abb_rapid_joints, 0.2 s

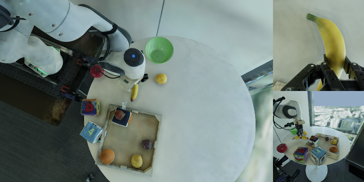R joints 8 13 0 -136 -1 149 65, 504 67 45, 0 0 -100, 84 54 0, 34. Camera 610 -154 977, -8 19 -98, 92 40 0
MoveAbsJ [7.7,13.2,0.0,-135.9,-0.5,149.3,65.1], vmax, fine, tool0;
g_MoveTo 33.9;

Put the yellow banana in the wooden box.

MoveAbsJ [6.9,5.0,-0.7,-134.2,-0.2,139.4,63.3], vmax, fine, tool0;
g_MoveTo 0.0;
